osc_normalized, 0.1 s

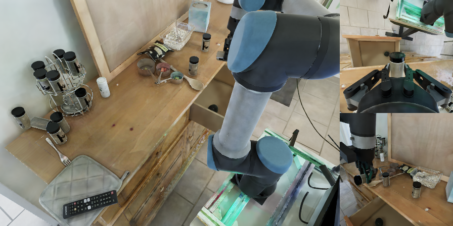R 366 -277 442, -7 24 -97, -16 96 25, 40. Camera 3 480 1054, 42 -46 -78, -73 -68 0

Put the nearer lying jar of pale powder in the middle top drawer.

[-0.064, -0.027, -0.011, 0.010, -0.022, 0.003, 0.98]
